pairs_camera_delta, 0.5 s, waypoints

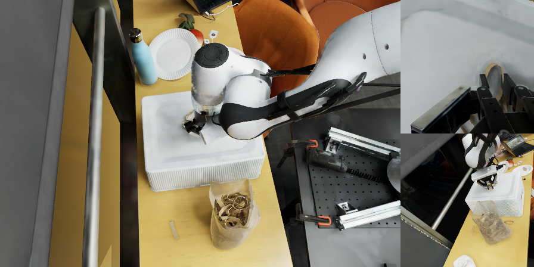R 19 -4 934, -1 46 89, -89 40 -22, 24. Camera 1009, 0 -45 -89

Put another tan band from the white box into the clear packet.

position x=+47 y=+97 z=-163 rotation rx=-17.9 ry=-6.2 rz=-25.2 grip=-24
